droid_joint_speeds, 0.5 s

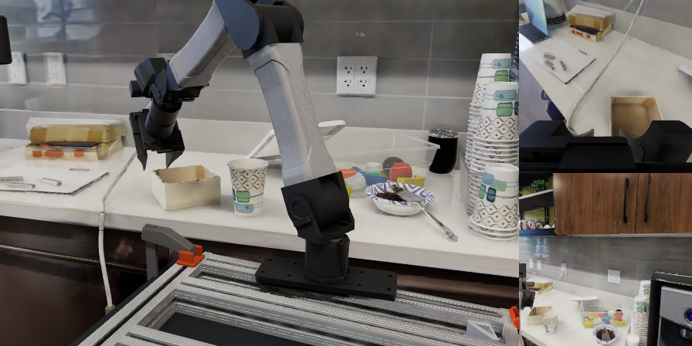R joints 59 114 77 -5 12 11, 288 427 101, 56 53 -64, 68 -74 -1, 50. Camera -630 -86 374, 92 27 -27, 29 -96 0

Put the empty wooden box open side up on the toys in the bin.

[-0.01, 0.24, 0.06, 0.14, -0.02, -0.02, 0.88]
